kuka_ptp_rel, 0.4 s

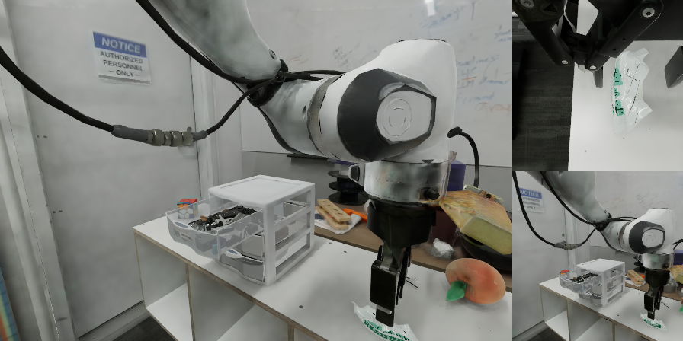R joints -17 42 -9 -86 8 129 -118, 653 -290 53, 1 0 -100, 100 -1 1, 62. Camera 306 -336 318, 75 64 -19, 64 -77 -4

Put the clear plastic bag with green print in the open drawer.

PTP_REL {A1 -0.15, A2 1.85, A3 0.14, A4 0.40, A5 0.30, A6 1.43, A7 -0.19}
GRIP(62.3)
